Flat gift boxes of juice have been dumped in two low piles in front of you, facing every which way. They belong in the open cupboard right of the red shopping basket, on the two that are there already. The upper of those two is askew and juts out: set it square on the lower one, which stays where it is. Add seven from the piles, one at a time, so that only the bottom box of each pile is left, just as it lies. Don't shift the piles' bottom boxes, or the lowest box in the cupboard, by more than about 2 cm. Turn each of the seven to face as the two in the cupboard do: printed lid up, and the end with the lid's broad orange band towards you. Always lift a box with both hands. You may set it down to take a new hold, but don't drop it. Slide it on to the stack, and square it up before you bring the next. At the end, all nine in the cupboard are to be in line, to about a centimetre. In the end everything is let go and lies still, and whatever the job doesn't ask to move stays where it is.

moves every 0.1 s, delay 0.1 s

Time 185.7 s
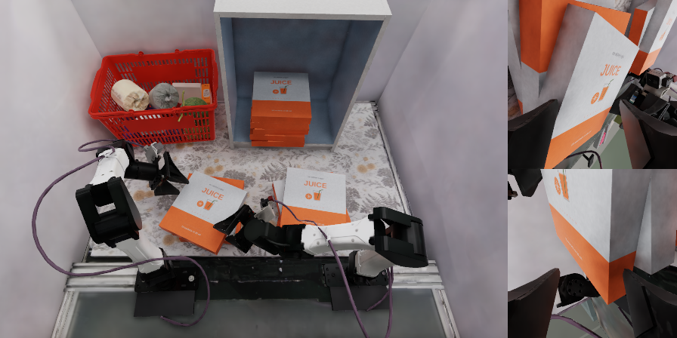C559 R476712324430550551543586474068 L439708363576562521559421517068

R504486480515499510500 L489479495499489506500
R502497478521500508500 L492479490499484505500
R500499477522502508500 L490480486500481502500
R497495480522505509500 L488487483500480498500
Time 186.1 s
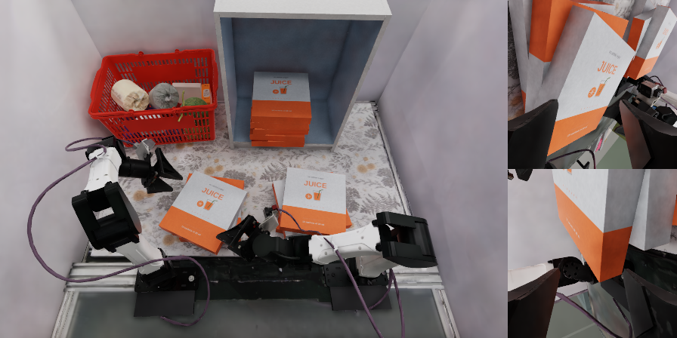C559 R478712317426540553539591486068 L436703362571564528561423521068

R493489481519508511500 L484503483500478494500
R491484480517510513500 L482515484502477491500
R486482479513512515500 L483522485507478489500
R483481479509513516500 L483522489513480490500
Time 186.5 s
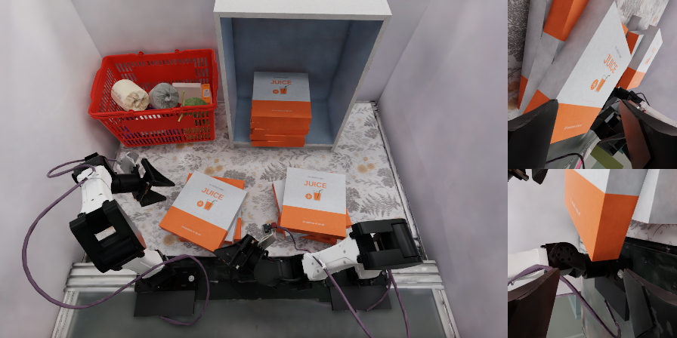C559 R475714308425526561534594502068 L430704354566562543551422536068

R482482483503513517500 L485520493516483489500
R482481486498513518500 L486519495517484488500
R485487489495512517500 L487517497520486488500
R487494491494511515500 L487516497521487488500
